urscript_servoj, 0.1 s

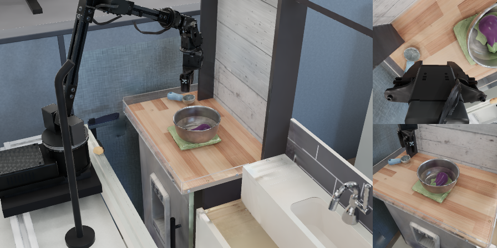R joints 22 22 2 2 66 54, 343 145 90, -3 1 -100, -54 -84 0, 39. Camera -107 -870 658, 34 78 -53, 92 -40 1
servoj([0.3895, 0.3914, 0.0287, 0.0387, 1.1546, 0.9375])
rq_move(64)

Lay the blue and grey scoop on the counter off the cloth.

servoj([0.4868, 0.4563, -0.0783, 0.0193, 1.1879, 1.1745])
rq_move(79)
